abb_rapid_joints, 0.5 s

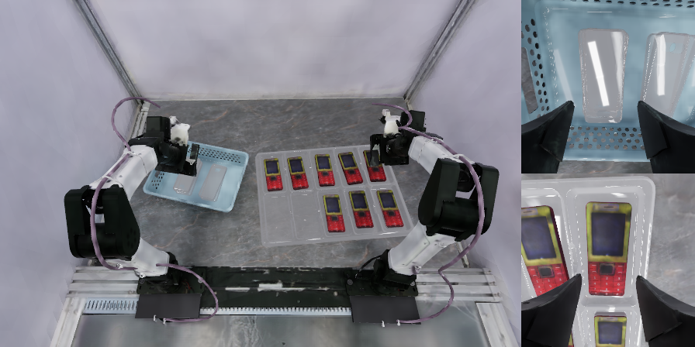R joints -11 102 66 -26 -7 -12, 390 -374 62, 50 2 -87, 5 -100 0, 63. L joints 1 90 62 -35 6 12, 342 308 90, 45 -10 -89, -20 -98 1, 79. Camera -111 18 857, 50 3 -87, 1 -100 -3
T_ROB_R: MoveAbsJ [-11.3,102.1,66.5,-25.7,-7.3,-12.5], vmax, fine, tool0;
T_ROB_R: g_MoveTo 63.4;
T_ROB_L: MoveAbsJ [0.9,90.0,61.6,-35.0,5.9,11.9], vmax, fine, tool0;
T_ROB_L: g_MoveTo 79.3;

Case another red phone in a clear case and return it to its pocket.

T_ROB_R: MoveAbsJ [-10.1,108.1,72.5,-25.9,-6.0,-9.2], vmax, fine, tool0;
T_ROB_R: g_MoveTo 64.0;
T_ROB_L: MoveAbsJ [1.0,92.0,57.3,-26.9,6.0,12.0], vmax, fine, tool0;
T_ROB_L: g_MoveTo 79.6;
